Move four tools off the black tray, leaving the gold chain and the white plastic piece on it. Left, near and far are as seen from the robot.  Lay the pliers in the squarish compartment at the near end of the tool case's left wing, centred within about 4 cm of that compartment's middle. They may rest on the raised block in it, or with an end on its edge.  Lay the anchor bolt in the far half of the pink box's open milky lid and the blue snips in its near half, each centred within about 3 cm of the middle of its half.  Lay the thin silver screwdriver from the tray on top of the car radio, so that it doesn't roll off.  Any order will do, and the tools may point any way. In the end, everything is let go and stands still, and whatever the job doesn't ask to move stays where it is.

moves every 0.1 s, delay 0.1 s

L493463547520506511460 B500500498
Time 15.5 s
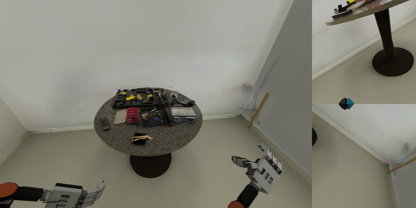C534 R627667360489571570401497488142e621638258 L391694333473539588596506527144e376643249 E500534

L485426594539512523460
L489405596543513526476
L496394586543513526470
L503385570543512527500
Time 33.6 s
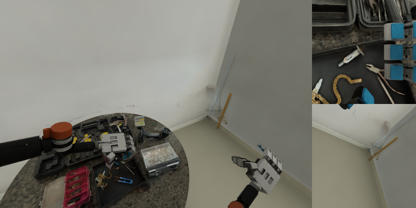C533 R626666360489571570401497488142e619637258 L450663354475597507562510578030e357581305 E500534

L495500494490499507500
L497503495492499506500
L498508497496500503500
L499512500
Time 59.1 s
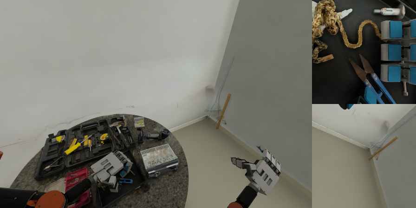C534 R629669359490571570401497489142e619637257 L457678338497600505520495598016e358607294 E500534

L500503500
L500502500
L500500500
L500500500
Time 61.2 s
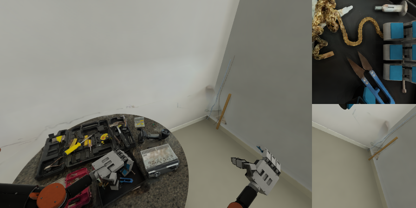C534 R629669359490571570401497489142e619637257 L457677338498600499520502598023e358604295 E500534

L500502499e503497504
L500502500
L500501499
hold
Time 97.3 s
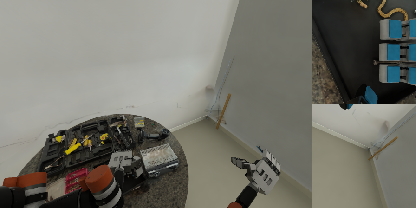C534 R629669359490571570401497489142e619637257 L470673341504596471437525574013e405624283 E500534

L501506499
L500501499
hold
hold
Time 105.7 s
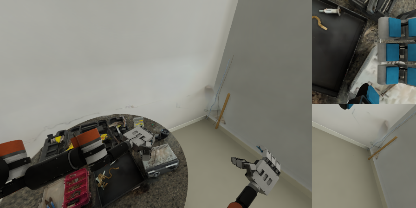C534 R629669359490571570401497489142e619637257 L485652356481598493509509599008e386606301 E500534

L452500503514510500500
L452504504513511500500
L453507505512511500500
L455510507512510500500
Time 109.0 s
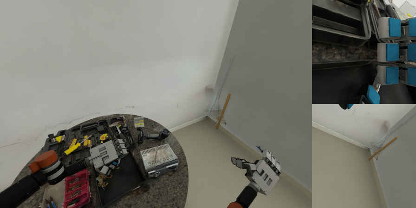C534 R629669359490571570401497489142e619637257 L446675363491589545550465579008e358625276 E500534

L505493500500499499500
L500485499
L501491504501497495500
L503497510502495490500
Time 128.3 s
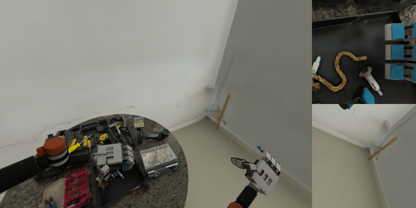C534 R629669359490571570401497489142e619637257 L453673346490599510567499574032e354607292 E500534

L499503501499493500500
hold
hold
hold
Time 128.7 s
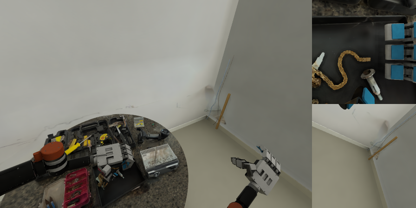C534 R629669359490571570401497489142e619637257 L452674346489599509560500580032e353607290 E500534

L500504501499502500495
L500507501499504499494
L500507501500502499492
L500507501
L500505500499500500496
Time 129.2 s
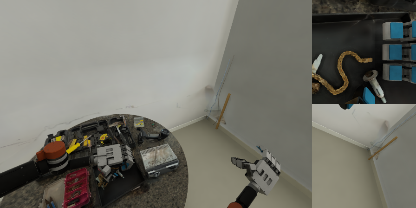C534 R629669359490571570401497489142e619637257 L452677347490599508563500578023e355609290 E500534

L500504500
L501503500500500500495
L501501500500500500495
L500502500
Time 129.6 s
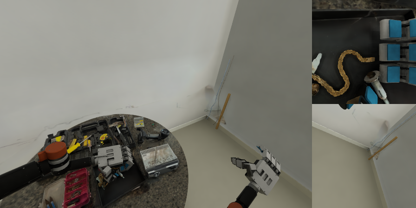C534 R629669359490571570401497489142e619637257 L452679347490599508563500578011e356610290 E500534

hold
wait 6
L500501500
L500502500
hold
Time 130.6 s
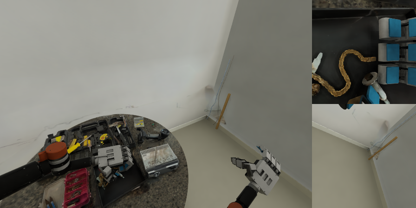C534 R629669359490571570401497489142e619637257 L453679347490599507563500578009e356611290 E500534

hold
hold
hold
L500500500 B500500500
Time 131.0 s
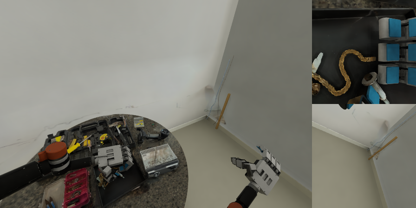C534 R629669359490571570401497489142e619637257 L453679347490599507563500578010e356610290 E500534

hold
hold
hold
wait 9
L500500500500500500490
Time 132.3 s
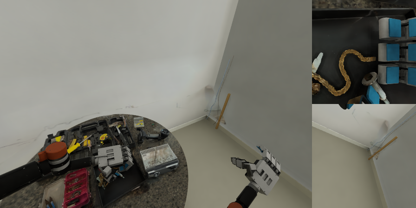C534 R629669359490571570401497489142e619637257 L453679347490599507563500578010e356610290 E500534

L500499500500500500489
hold
hold
L500498500
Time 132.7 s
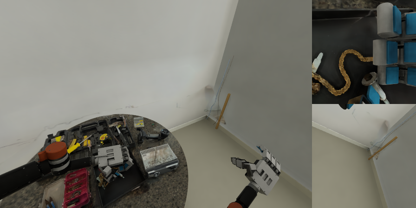C534 R629669359490571570401497489142e619637257 L453678347490599507563500578000e356610290 E500534

L500496500
L500495500
L500495500
L500497500
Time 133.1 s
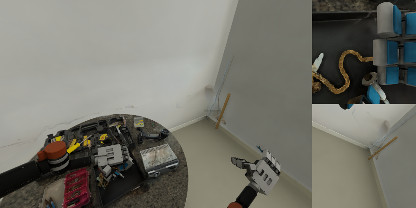C534 R629669359490571570401497489142e619637257 L453677347490599507563500578000e355609290 E500534

hold
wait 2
L496488499501498499500
L493477498502496499500
L483477495503495500500
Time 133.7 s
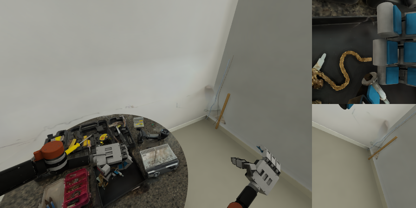C534 R629669359490571570401497489142e619637257 L452673346491599508561499579000e351607290 E500534

L476478492503495500500
L465484489503494500500
L455490487504493500500
L452493486504493499500
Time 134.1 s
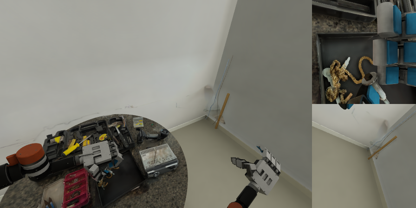C534 R629669359490571570401497489142e619637257 L439664343491599513553494584000e338602282 E500534

L453494486503493499500
L451496487503492500500
L451496486504492500500
L451501487503492499500
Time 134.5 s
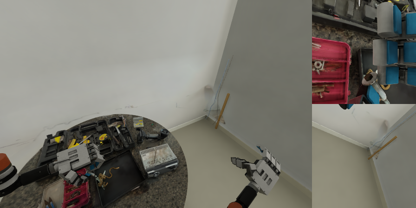C534 R629669359490571570401497489142e619637257 L419660338490598519544487589000e325600263 E500534

L451504487502493499500
L451505488503493500500
L452507488503493500500
L452508489502493499500
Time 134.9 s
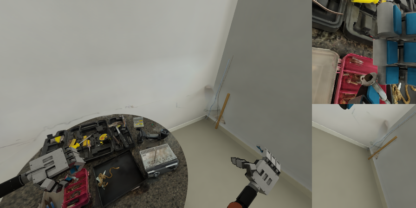C534 R629669359490571570401497489142e619637257 L397660333489596524533480592000e317594250 E500534

L453510489502493499500
L463514490502494500500
L475516492501495500500
L482517492501495500500
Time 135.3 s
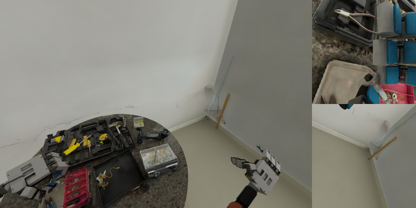C534 R629669359490571570401497489142e619637257 L380665330488595527524476594000e314588246 E500534

R500498500 L487515495502496500500
L494509498
Le501506493
Le500504495
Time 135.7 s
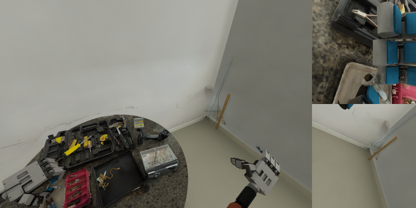C533 R627669360489571570401497488142e617637259 L374671328487595529519474595000e315594240 E500534

hold
hold
hold
hold
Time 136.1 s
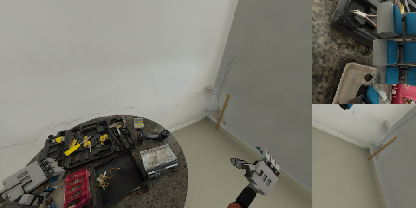C533 R627670360489571570401497488142e617637259 L374671328487595529519474595000e315595239 E500534

hold
hold
L500505500
L500510499
L500510500
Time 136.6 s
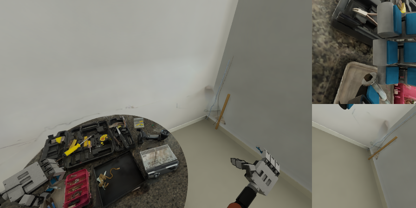C533 R627670360489571570401497488142e617637259 L374672328486595529520474595000e316597238 E500534

L501510500e509519488
L501506500e507514490
hold
hold
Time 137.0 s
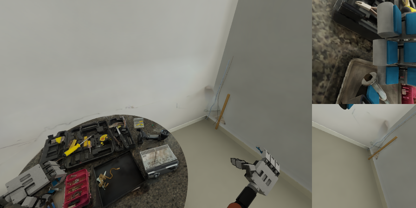C533 R627670360489571570401497488142e617637259 L374676328487595529519474595000e319602235 E500534

hold
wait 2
L500499501500501500524
L500499501499501500524
L499498501500500500520
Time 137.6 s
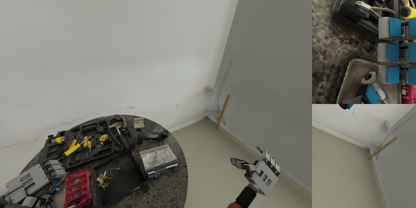C533 R627670360489571570401497488142e617637259 L374676328487595528520474595015e319603235 E500534

L500498500500500500510e502505492
L500497500499500500510e502505491
L499496500500500500507
L500486500499501499507
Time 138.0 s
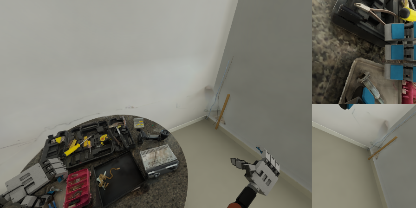C533 R627670360489571570401497488142e617637259 L374675328487595528520475595032e319602233 E500534

L500475500497502499505
L499472496495504499508
L499473491494505499507e494493479
L497463483494505498516e503504459
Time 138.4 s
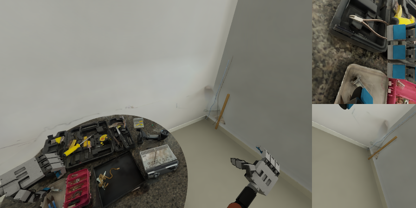C533 R627670360489571570401497488142e617637259 L373665328490597524522479595041e314595233 E500534

L489458477494504498514e507504453
L487466481496502500513
L490475488498502500508
L495486496
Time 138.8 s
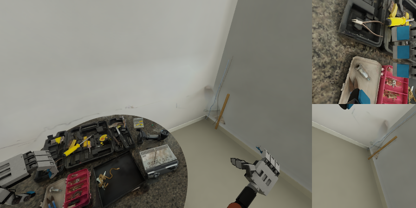C533 R627670361489571570401497488142e617637259 L370650318494599515527487595059e317598218 E500534

L497495502
hold
hold
hold
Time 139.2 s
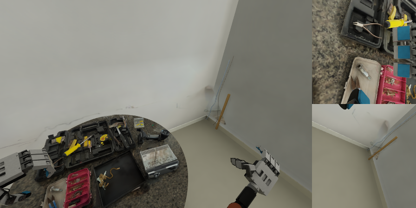C533 R626667363488571570401497487142e618633261 L369645316494599516526486596060e321598213 E500534

hold
hold
hold
hold
hold
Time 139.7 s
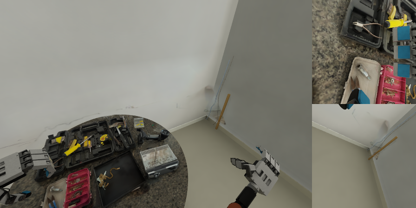C533 R627670360489571570401497488142e617637259 L369648318495599516527486595060e319601216 E500534

hold
hold
hold
hold
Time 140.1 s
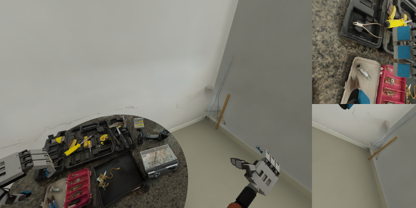C533 R627670360489571570401497488142e617637259 L369648318495599516528486595060e319601216 E500534

hold
hold
hold
hold
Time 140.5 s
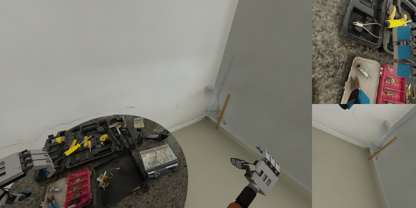C533 R627670360489571570401497488142e617637259 L369648318495599516528486595060e319601216 E500534

done
